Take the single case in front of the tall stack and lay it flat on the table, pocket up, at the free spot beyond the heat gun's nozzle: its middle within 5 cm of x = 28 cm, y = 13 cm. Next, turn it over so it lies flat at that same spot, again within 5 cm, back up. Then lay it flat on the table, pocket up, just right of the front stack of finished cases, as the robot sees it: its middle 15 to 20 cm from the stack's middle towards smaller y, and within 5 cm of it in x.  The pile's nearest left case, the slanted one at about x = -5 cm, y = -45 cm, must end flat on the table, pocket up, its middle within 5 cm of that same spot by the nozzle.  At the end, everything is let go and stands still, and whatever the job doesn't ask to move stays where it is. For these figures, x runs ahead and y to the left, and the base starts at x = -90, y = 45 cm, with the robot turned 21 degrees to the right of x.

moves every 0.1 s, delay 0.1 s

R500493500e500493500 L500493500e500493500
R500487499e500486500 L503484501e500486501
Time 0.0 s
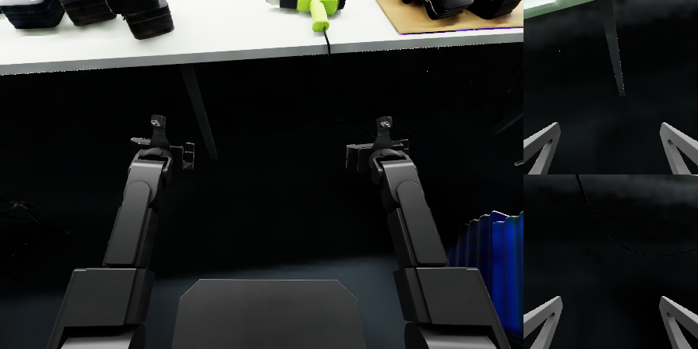C560 R574632350509556582599483501099e581606233 L436630349489553584598518502099e432606231

R500480499e500479500 L503477501e500479501
R500475500e500474500 L503472501e500473501
R500470499e500469500 L502468501e500469501
R500467499e500465500 L502464501e501465500
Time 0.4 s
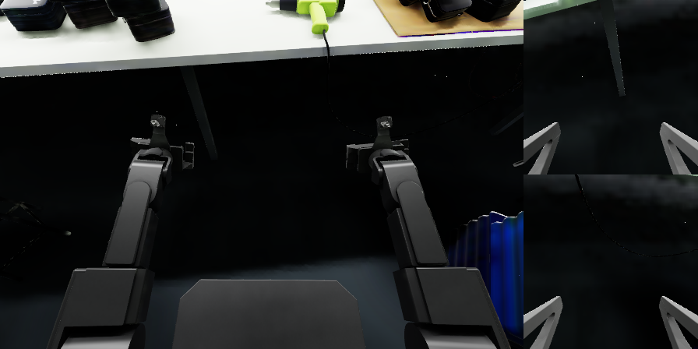C560 R574632350509556582599483501099e581606233 L436630349489553584598518502099e432606231

R500462500e500462500 L502461501e501462500
R500459501e500458499 L503457501e501458500
R501458501e499454499 L502456501e501454500
R500458501e499450499 L501456502e501450500
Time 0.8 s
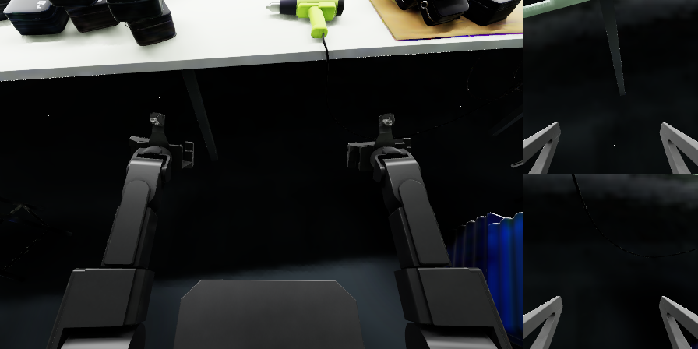C560 R576629348511557582599484498099e580605231 L437628349490554584598518501099e431605232

R499457501e498446499 L501456502e501446500
R499457502e497442499 L502456502e502442499
R499457502e495439499 L503455502e504439499
R499457502e494435499 L503455502e505435499
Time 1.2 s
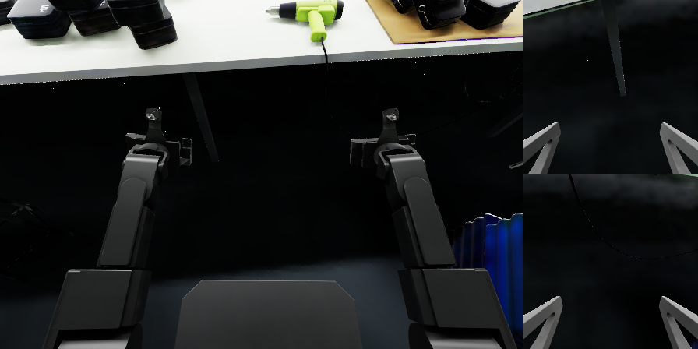C560 R578626350511557582599484498099e584606234 L439625351489554583598518501099e432606234

R499464502e493439498 L503461503e506438499
R498471502e492442498 L502468503e507442499
R498470501e491438498 L502467503e508438499
R498474500e491441498 L502470502e508441499
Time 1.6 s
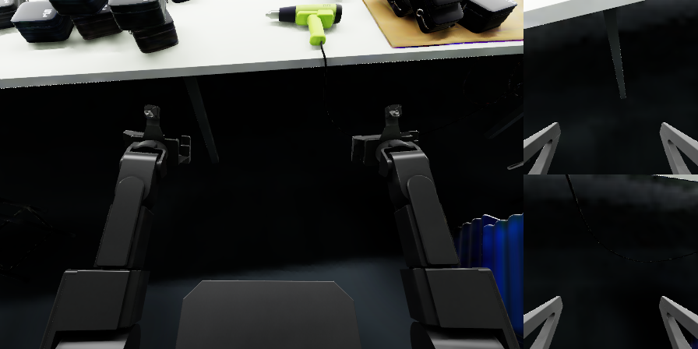C560 R574624349509556582599484500099e582606232 L435623347488553584598518503099e430606230

R498470501e491437498 L502466502e508437499
R499473500e491440498 L502469502e508440499
R498468501e491436498 L502465502e508436499
R499472500e491439498 L502468502e508439499
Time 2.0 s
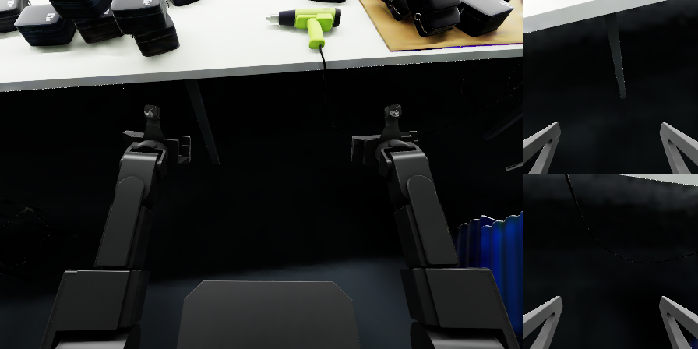C560 R574625349510556582599484499099e581607233 L435625349489554583598518502099e428607232

R498474501e491442498 L502470503e508442499
R499471501e491438498 L502467503e508438499
R499474500e491441498 L502470502e508441499
R499470500e491437498 L502465502e508437499
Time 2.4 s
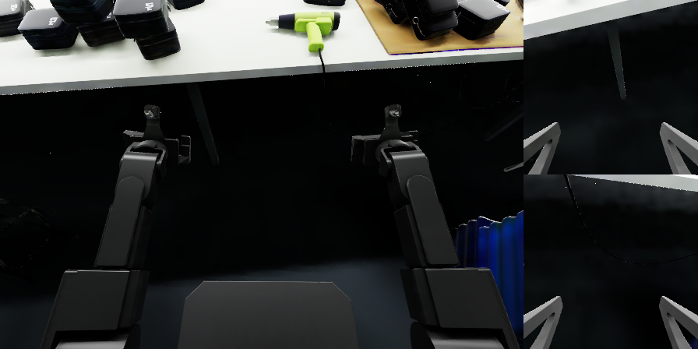C561 R576625348511556582599484498099e581607231 L436624349490553584598518501099e429607232

R499473500e491440498 L502469502e508440499
R499474501e491441498 L502470503e508441499
R499477500e491444497 L502473502e508444499
R499480500e491447498 L502476502e508447499
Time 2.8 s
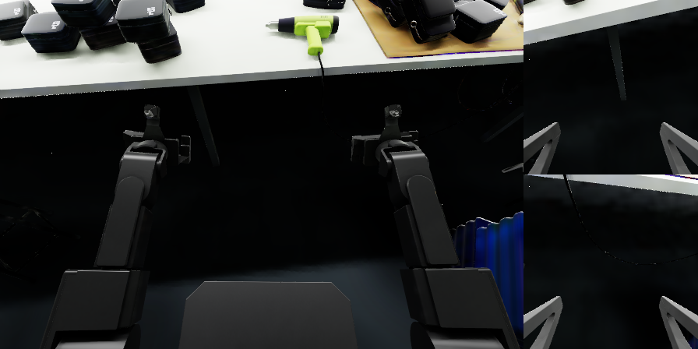C560 R574621349511556582599484498099e580603233 L435620350490553584598518501099e427603233

R499483499e491450498 L502479501e508450499
R499487498e491453497 L502482501e508453499
R500488498e492456498 L502483500e507456499
R500487499e492459498 L503483500e507459499
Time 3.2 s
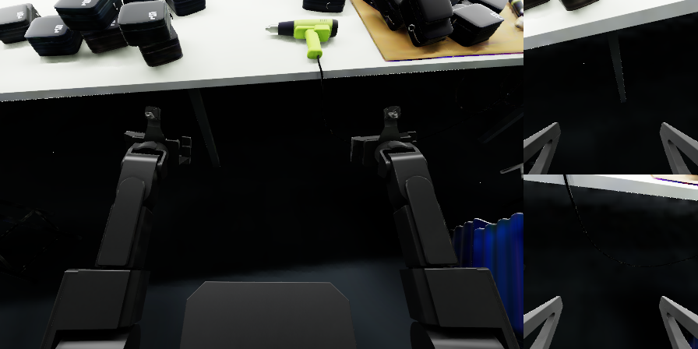C560 R575624351509555583599483500099e583605234 L436623349488552584598518503099e431605232

R499485499e492462498 L502483500e507462499
R498485499e492465498 L502483500e507465499
R499484499e494467498 L503484500e507467499
R502484499e496470498 L502483500e506470499
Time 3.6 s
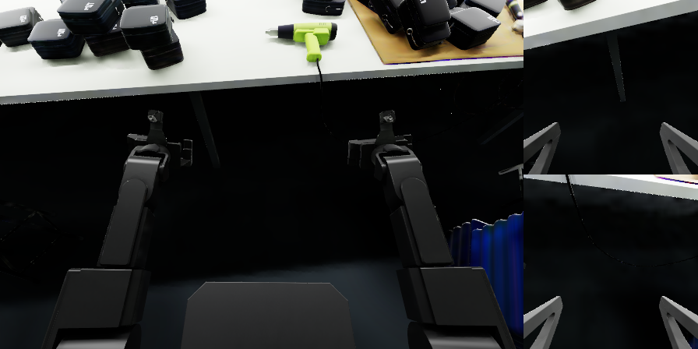C560 R577630345509555583599483500099e584607228 L439628345490553584598518501099e433607227

R502484499e497473498 L500483500e504473499
R501484498e497475498 L499483500e502475499
R500485498e498478498 L499483500e501478500
R500484499e499481499 L500483500e501481500
